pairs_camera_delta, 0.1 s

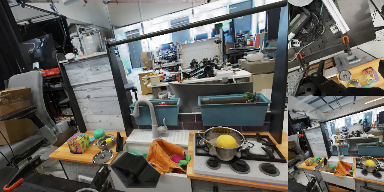R -391 -97 253, 3 98 22, -78 -11 61, 89. Camera 435, -18 -94 -29

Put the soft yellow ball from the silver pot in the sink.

position x=+12 y=+3 z=+4 rotation rx=+0.2 ry=+1.1 rz=-0.1
